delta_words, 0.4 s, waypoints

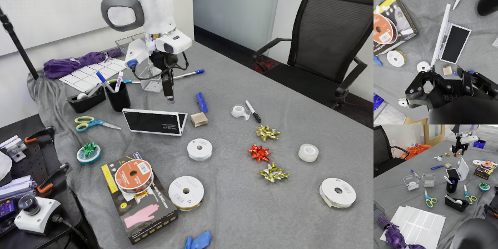R -79 448 640, 3 100 -2, -6 2 100, 69. Camera 611, -4 67 74, 100 6 0

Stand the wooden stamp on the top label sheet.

R right 86 down 64 away 36 ccw 15 tipleft 2 close 1
